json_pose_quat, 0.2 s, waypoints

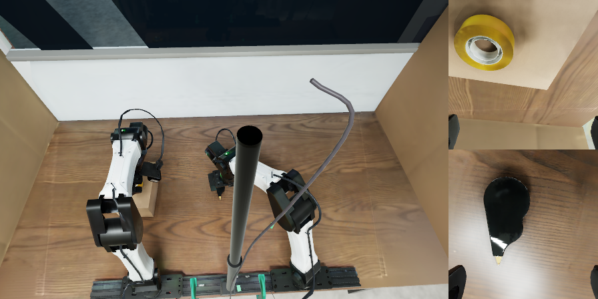R 345 -16 79, 16 1 -99, 17 -99 1, 93. L 306 328 197, -8 39 -92, -98 -18 1, 92. Camera -119 28 1008, 56 -4 -83, -5 -100 1
{"right": {"position": [0.345, -0.016, 0.079], "rotation": [0.000, 0.993, 0.086, 0.080], "gripper": 0.093}, "left": {"position": [0.306, 0.328, 0.197], "rotation": [0.126, -0.751, 0.629, 0.157], "gripper": 0.092}}

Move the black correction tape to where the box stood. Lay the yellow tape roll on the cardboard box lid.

{"right": {"position": [0.336, -0.020, 0.097], "rotation": [-0.001, 0.993, 0.085, 0.081]}, "left": {"position": [0.305, 0.329, 0.198], "rotation": [0.123, -0.750, 0.629, 0.163], "gripper": 0.093}}
